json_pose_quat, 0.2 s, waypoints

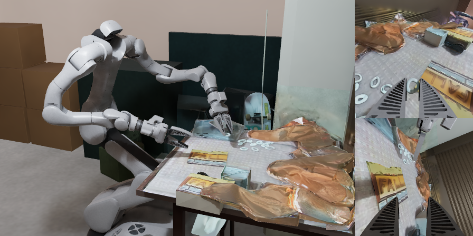R 438 -57 113, 91 28 -30, 37 -22 90, 72. L 593 132 108, 49 -56 -67, -76 -65 0, 31. Camera 976 -1663 851, -33 88 -34, 94 35 0
{"right": {"position": [0.438, -0.057, 0.113], "rotation": [0.271, 0.577, 0.564, 0.525], "gripper": 0.072}, "left": {"position": [0.593, 0.132, 0.108], "rotation": [0.169, 0.830, -0.381, 0.372], "gripper": 0.031}}

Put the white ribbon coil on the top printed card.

{"right": {"position": [0.479, -0.092, 0.127], "rotation": [0.230, 0.649, 0.495, 0.531], "gripper": 0.064}, "left": {"position": [0.582, 0.105, 0.089], "rotation": [0.162, 0.836, -0.366, 0.375], "gripper": 0.026}}
